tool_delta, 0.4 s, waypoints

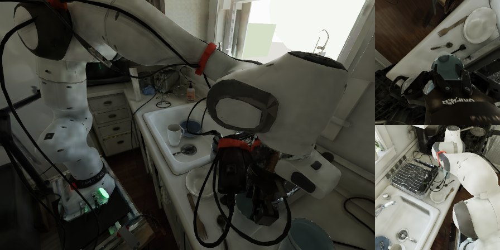R 161 377 206, -1 100 -1, 18 1 98, 55. Camera 553, 0 54 84, 100 0 0

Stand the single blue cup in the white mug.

R517512496499499502529
